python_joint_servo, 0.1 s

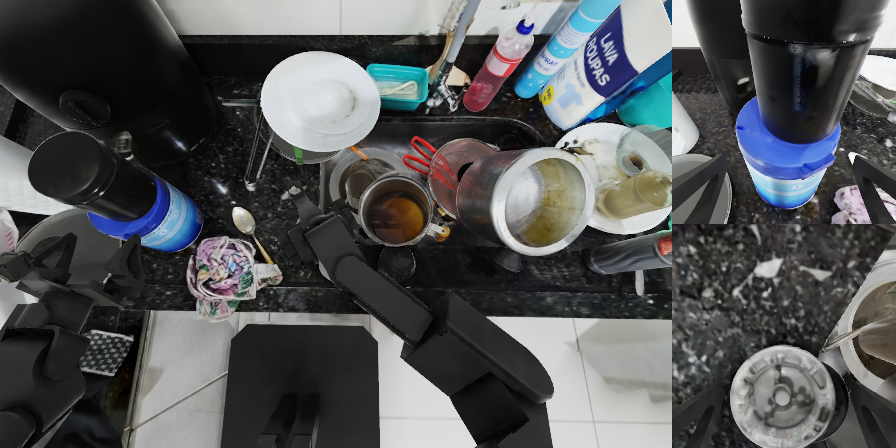R joints -32 27 57 -97 -40 -20 69, 437 -90 22, 36 23 -90, 54 -84 0, 99. L joints -3 -32 -26 132 11 39 -47, 371 222 182, 94 -1 -34, -1 -100 1, 99. Camera 283 -146 624, 26 2 -97, 1 -100 -1
right.servo_j([-0.561, 0.475, 0.990, -1.700, -0.697, -0.351, 1.197])
right.gripper.move(0.099)
left.servo_j([-0.060, -0.555, -0.461, 2.310, 0.188, 0.682, -0.826])
left.gripper.move(0.099)

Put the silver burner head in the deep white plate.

right.servo_j([-0.562, 0.475, 0.992, -1.697, -0.704, -0.348, 1.200])
right.gripper.move(0.059)
